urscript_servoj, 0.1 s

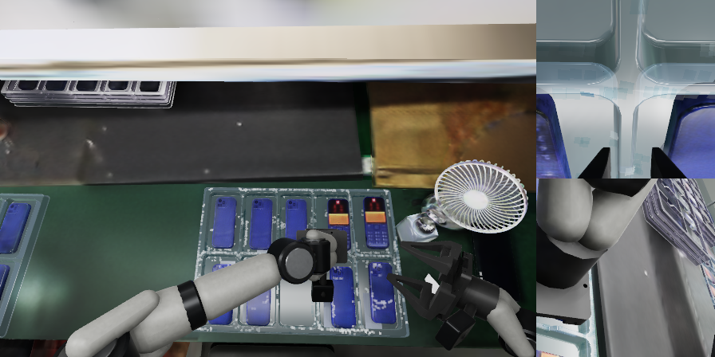R joints 32 64 30 -118 18 -48 -48, 390 -230 215, 45 87 -21, 60 -12 79, 72. L joints -46 3 -71 -74 -69 -19 -67, 463 -109 41, 33 1 -94, -1 100 1, 16. Camera 305 -25 772, 39 4 -92, 2 -100 -3
servoj([0.5513, 1.1211, 0.5230, -2.0522, 0.3186, -0.8331, -0.8349]) # right
rq_move(52) # right
servoj([-0.8099, 0.0554, -1.2434, -1.2951, -1.1982, -0.3285, -1.1752]) # left
rq_move(209) # left

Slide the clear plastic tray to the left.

servoj([0.5516, 1.1216, 0.5241, -2.0522, 0.3197, -0.8338, -0.8362]) # right
servoj([-0.8090, 0.0499, -1.2457, -1.2880, -1.2079, -0.3354, -1.1582]) # left
rq_move(208) # left
